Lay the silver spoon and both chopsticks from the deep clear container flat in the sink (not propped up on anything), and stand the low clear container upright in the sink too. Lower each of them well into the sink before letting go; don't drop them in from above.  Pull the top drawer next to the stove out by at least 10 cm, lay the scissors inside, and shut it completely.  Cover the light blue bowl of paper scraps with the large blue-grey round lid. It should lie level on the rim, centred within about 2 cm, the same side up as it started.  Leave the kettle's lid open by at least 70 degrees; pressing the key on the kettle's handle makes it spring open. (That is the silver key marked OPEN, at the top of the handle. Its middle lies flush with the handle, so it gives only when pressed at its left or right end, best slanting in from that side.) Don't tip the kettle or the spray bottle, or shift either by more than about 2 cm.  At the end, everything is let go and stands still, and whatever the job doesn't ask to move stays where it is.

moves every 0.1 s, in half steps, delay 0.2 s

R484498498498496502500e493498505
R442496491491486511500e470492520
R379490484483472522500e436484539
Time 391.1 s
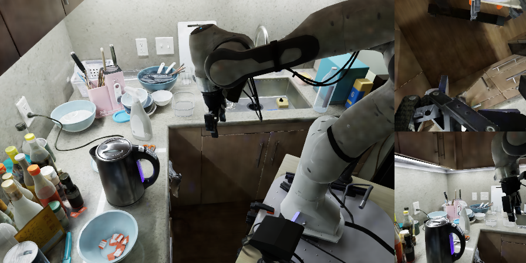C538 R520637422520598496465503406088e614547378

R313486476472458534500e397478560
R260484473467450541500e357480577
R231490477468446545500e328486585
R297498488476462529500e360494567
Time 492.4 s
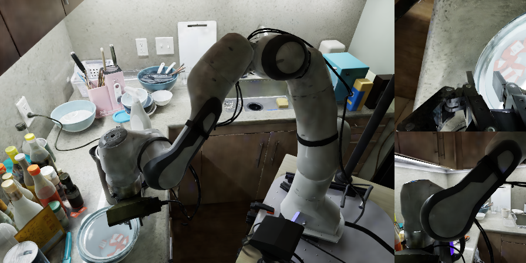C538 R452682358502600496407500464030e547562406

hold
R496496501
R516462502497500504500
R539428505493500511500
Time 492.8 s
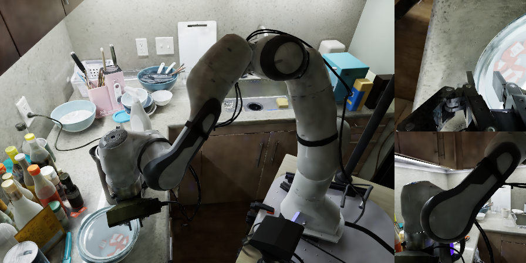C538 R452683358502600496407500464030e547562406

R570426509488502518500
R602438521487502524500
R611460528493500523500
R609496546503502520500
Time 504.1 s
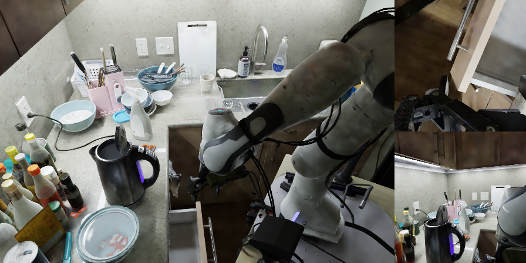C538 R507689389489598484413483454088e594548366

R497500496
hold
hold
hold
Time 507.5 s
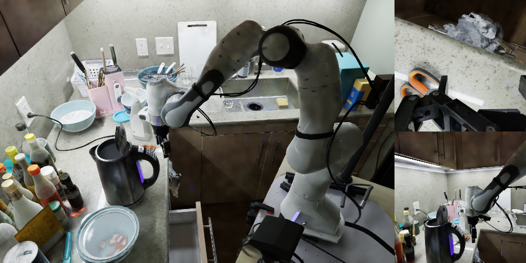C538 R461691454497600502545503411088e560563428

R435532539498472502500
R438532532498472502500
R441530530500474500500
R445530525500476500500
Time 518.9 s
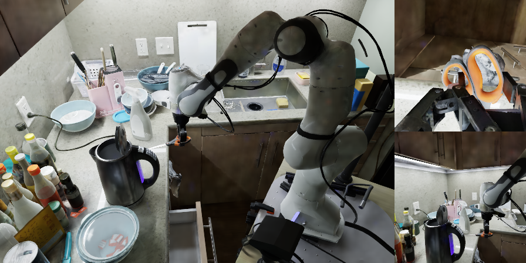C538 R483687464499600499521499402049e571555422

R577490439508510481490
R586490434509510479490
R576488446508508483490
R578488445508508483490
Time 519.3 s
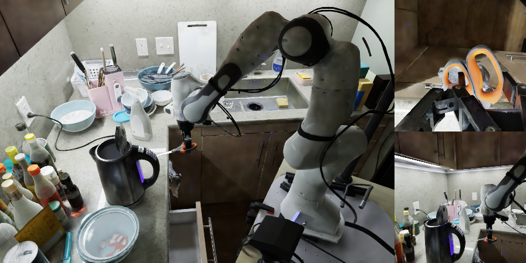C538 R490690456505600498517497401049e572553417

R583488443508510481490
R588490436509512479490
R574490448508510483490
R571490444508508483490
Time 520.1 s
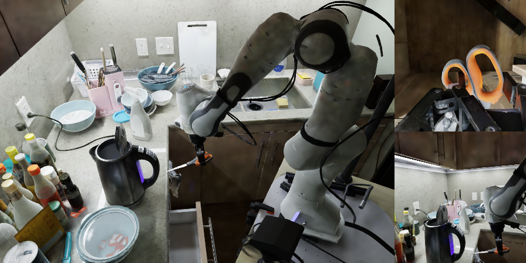C538 R507691438519598499508497400049e575548401

R560496421508510483490
R552500421508510485490
R544502418508510487490
R538504418507508489490
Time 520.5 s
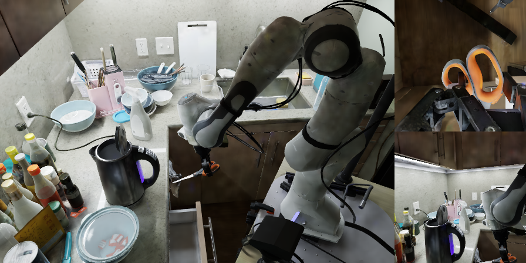C538 R514693425526597498504497400049e576547394

R529508415507508489490
R521510417507508491490
R515514415505508491490
R507518412505508493490
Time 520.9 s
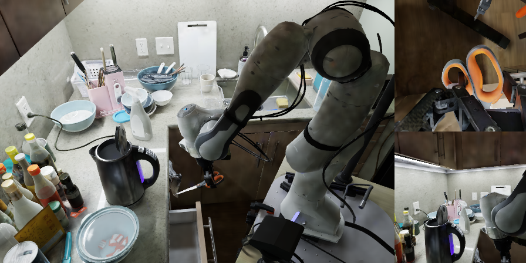C538 R517695412530596498500498400049e577546389

R500524409503506496490
R494530406501506496490
R493526428502506498490
R485526433501504496490
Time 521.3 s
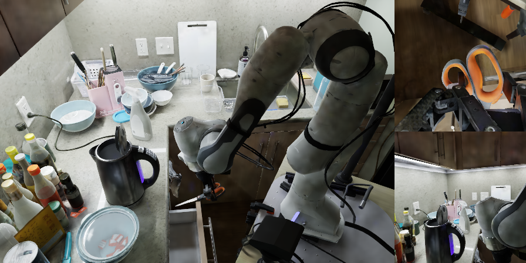C538 R517697399532595499497500400049e575547389

R475526433501504494490
R466530422499504492490
R469526431499504494490
R461526435497504492490
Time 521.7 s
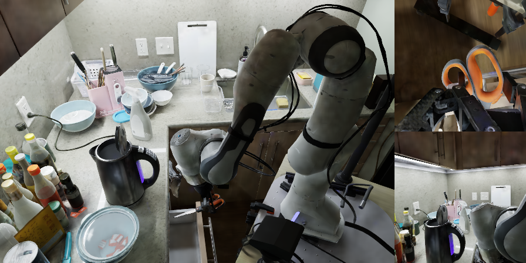C538 R515701388532595499495501400049e571548394

R452528440499504490490
R444530439500504488490
R434534442500504486490
R428536447502502486490
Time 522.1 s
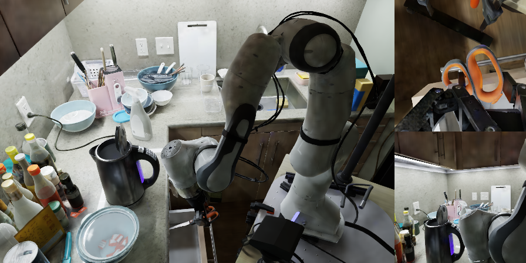C538 R509704377533594496493499400049e562553403

R437534462502502486490
R434534472504500487490
R431536481505500491490
R434534492508500497490
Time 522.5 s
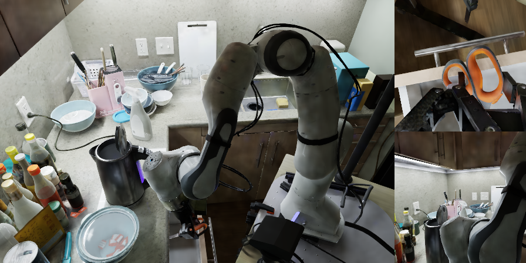C538 R499707368537593494491497400049e550561409

R441532500508498503490
R461530507509498511490
R473526512511498521490
R481530513512498533490
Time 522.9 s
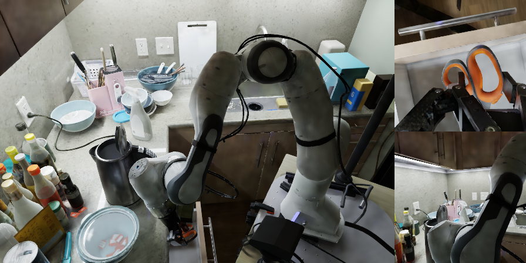C538 R490711364536593493490496401049e542568411

R492532515513498541490
R500540516514498547490
R503542520517498550490
R507542519514498549490
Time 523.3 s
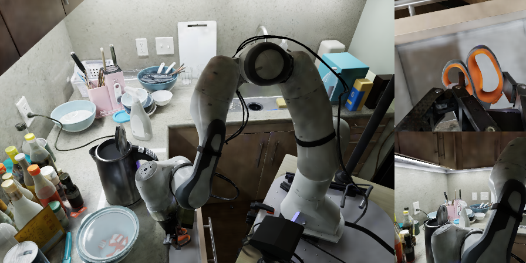C538 R485717363521598493490495401049e541569410

R514542516514498545490
R518542514510498531490
R517542510509498519490
R511540509506498503490
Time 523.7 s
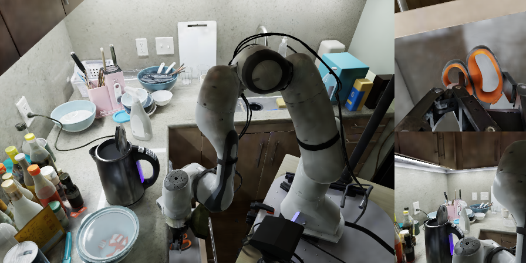C538 R485726364497600498490497400049e539569403

R505546507503498494490
R497546506503498494490
R493548511503498496490
R496536513503498496514
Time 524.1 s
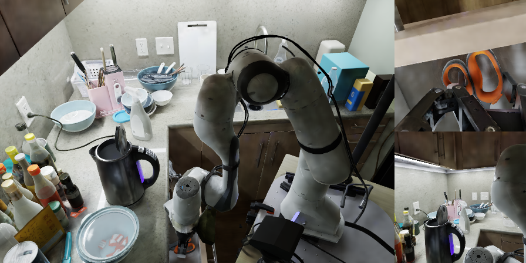C538 R488731364494600499490498400049e536571398

R496524513506496497512
R495512511506496499512
R495506511506496501506
R496504513506496501500
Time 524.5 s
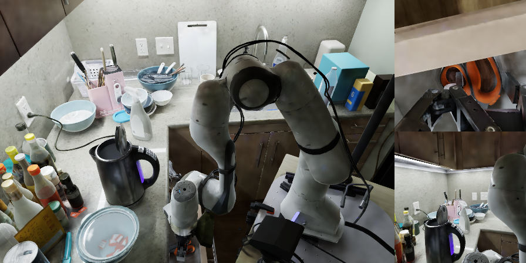C538 R488736364496600498489498401058e533575399

R498504512506496501500
R497504510506496499500
R499502508504496499500
R499502506
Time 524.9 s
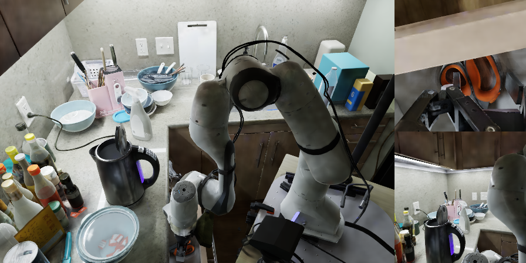C538 R487736365496600499489498401061e532575398

R501502504
hold
R502474502
R504444499
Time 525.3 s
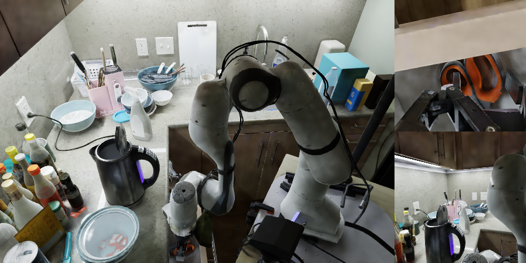C538 R487736366496600500490500400061e533575398

R510396501500494500500
R521356503500490500500
R542328511500482500500
R547366518502486500500
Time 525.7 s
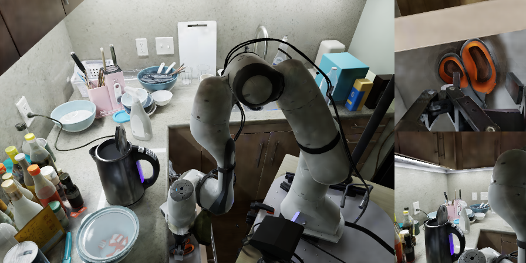C538 R485731364496600500493499400061e536571399

R562368526506480499500
R558416525506486497500
R547446520506492497500
R537476519
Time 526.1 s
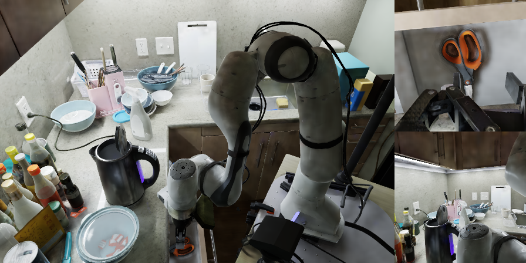C538 R487711364495600498503498400061e551558401

R528490514
R523496509
R519496508
R513496506
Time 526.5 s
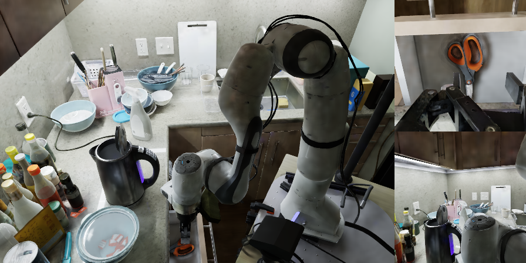C538 R490706365495600500506500400061e558554399

R509494505
R504496501
hold
hold
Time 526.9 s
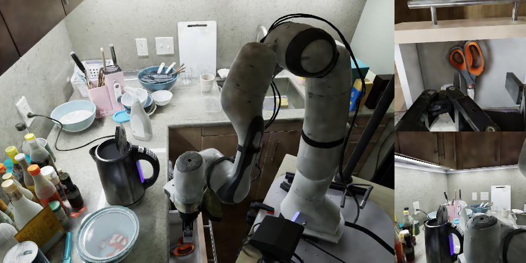C538 R492706366496600500505500400061e559553399

hold
hold
hold
hold
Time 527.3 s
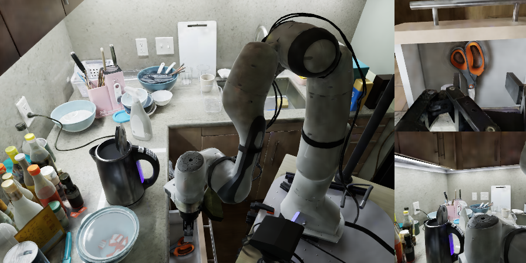C538 R492706367496600501505501400061e560553398

hold
hold
hold
R497500496
R498500498
R498500498
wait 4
R502504500e498500500
R517510508501498496500e501498492
R537516519503496494500e507494479
R561522532507494489500e515490464
R579520546509492489500e530484452
R586510555509492491500e549476443
R586496557507492495500e565470443
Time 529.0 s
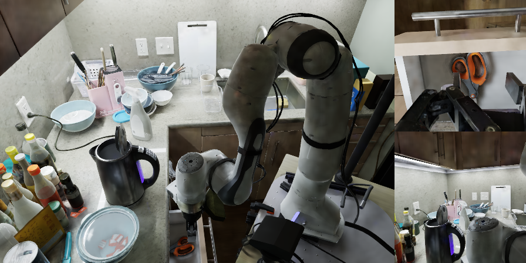C538 R497709368501600501505501400061e560553396

R584482554506492499500e580468449
R581474546502492502500e588466462
R575470536498494502500e588470476
R566472528497494504500e583474487
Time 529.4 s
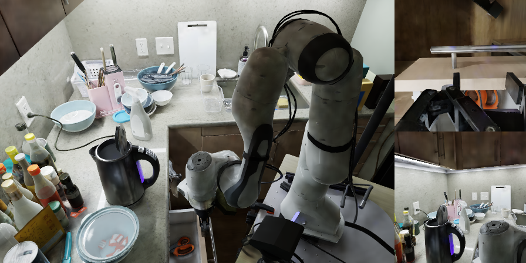C538 R509711375507600503507502400061e564551390

R555476521497496504500e570478495
R540482515497496504500e555484501
R527486509e539490503
R515490506
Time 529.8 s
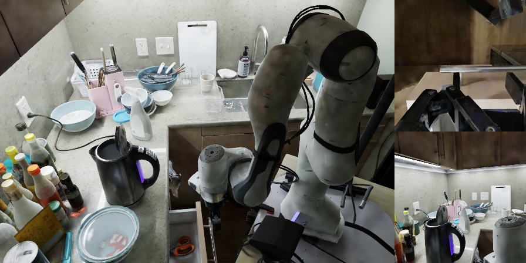C538 R517709379507600501509501400061e573548387

R508492503
R506494503
R506496503
R506496503
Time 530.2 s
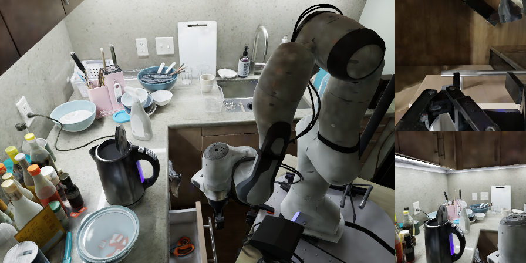C538 R519708379506600501509500400061e576547387

R504496503
R502498502
hold
hold
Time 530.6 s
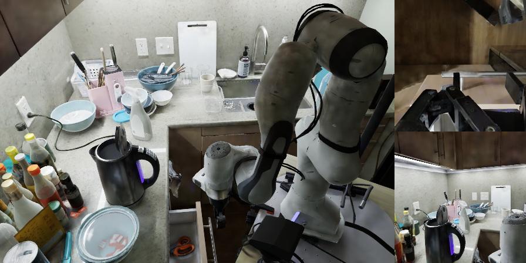C538 R520707380505600500510500400061e577546387

hold
hold
R502532500500500502460
R506560501501500504460
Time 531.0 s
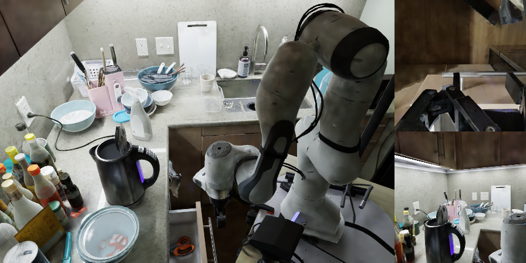C538 R520707380505600500510500401061e577546387

R512588500501500504460
R514610502500500502460
R514620500500500500461
R512624498500500500470
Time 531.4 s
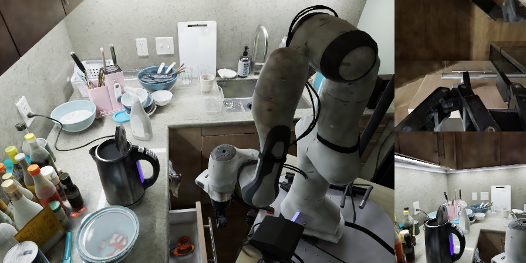C538 R520712380501600500510500401034e570549386

R491596493500502500480
R470566490500502500489
R452542486
R442524485
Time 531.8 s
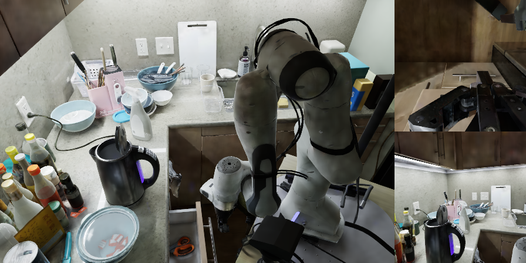C538 R523725381499600500511500401001e553557384

R427516483499502506500
R419516484497502510500
R397516481496502519500
R378518480497502525500
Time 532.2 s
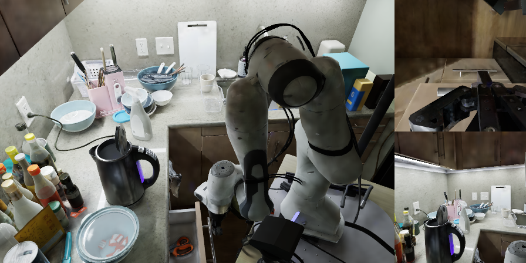C538 R517727380497600500511501401000e547561383

R368518479496502529500
R393516482497502523500
R390518480495502525500
R390518480495502527500
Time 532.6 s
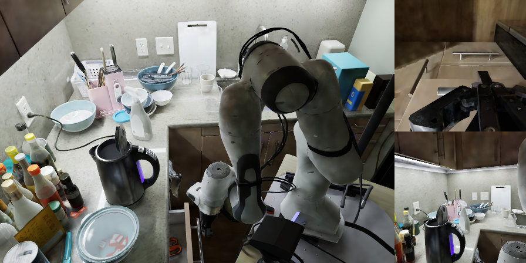C538 R504728379487599500511501401000e544564382

R380518479494502533500
R403518482495502525500
R401516481495502523500
R401516481495502523500
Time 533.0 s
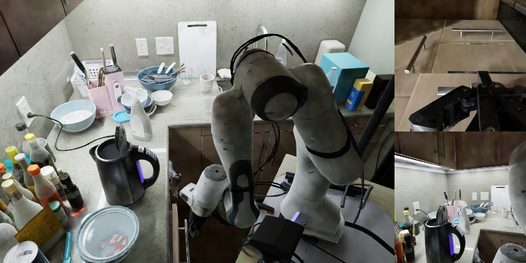C538 R492728378475597498511501401000e539568381

R405516482494502519500
R409516482496502517500
R413514481496502513500
R417514483495502511500
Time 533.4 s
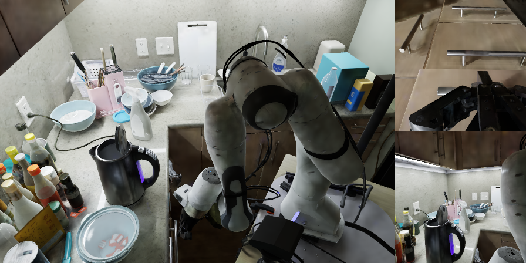C538 R482729377466594497511501401000e535573380

R435514484495502509500
R452514486497502506500
R487508490496502501500
R517504492497502496500
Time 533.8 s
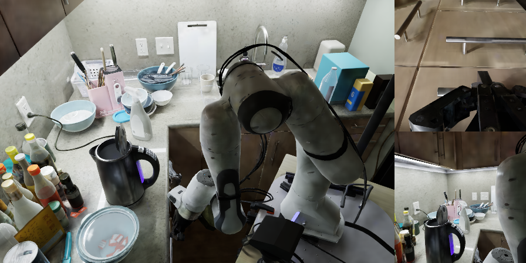C538 R476730376463593497511502401000e533575379

R537502493497504492500
R556476495498504486540
R568450495498504482540
R558410492499504478540
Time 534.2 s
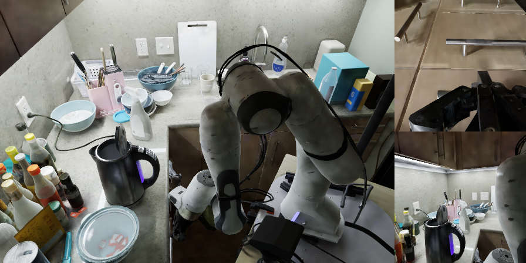C538 R478730377464593497511502401001e534574380

R545378488499504478540
R535356487499502478540
R533346488499502478540
R535346489501502478540
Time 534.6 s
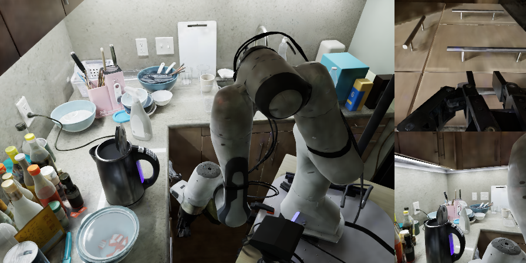C538 R483720376472596498511501401033e544564381

R537348491501502478540
R533394494500502484532
R528438498501502490523
R525478503501504494515
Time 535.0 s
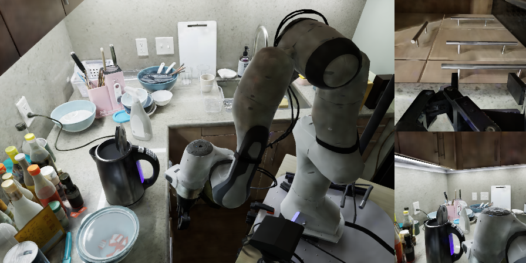C538 R485699375481598498511500401069e567550385

R521504503501502494506
R514510502503502494500
R508508501503502494500
R502504502
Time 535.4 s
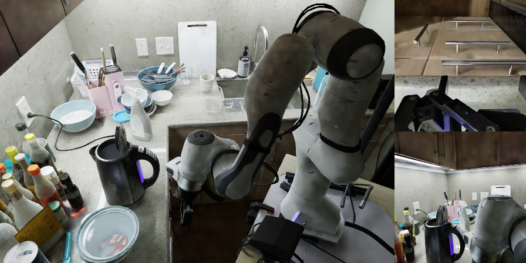C538 R487693374483598497511499401088e576547387

hold
R494500501
R492500501
R492500501
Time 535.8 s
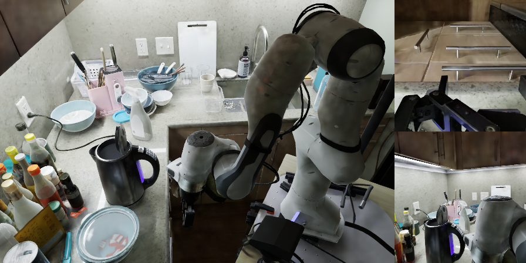C538 R489693375485599498510500401088e576547387

R494500501
R496502501
R498504500
hold
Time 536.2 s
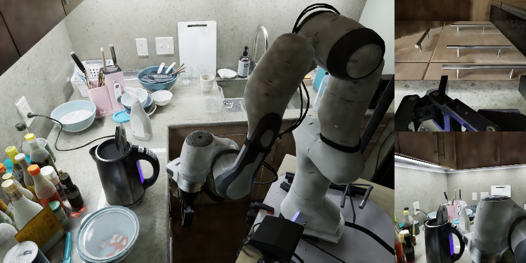C538 R488693375485599499510500401088e576547387

hold
hold
hold
hold
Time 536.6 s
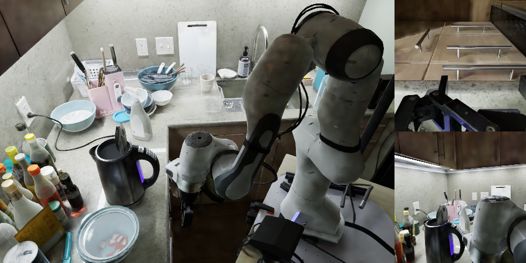C538 R488694375485599499510501401088e575547387

hold
hold
hold
hold
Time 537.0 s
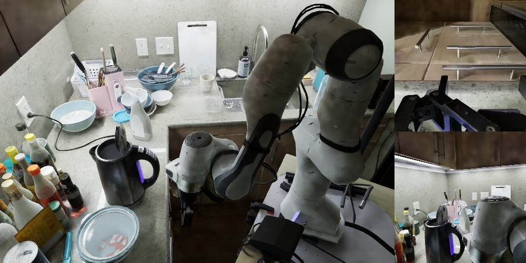C538 R488694375485599499510501401088e575547387

hold
hold
hold
hold
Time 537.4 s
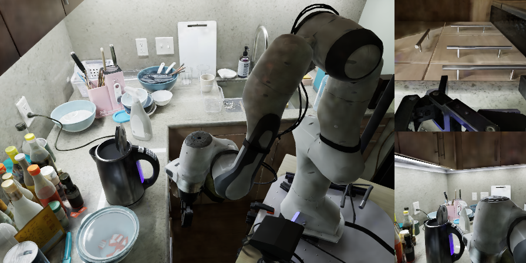C538 R488694375485599499510501401088e575547387

hold
hold
hold
hold
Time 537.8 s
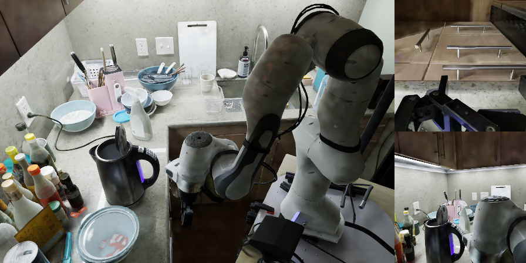C538 R488694375485599499510501401088e575547387

done
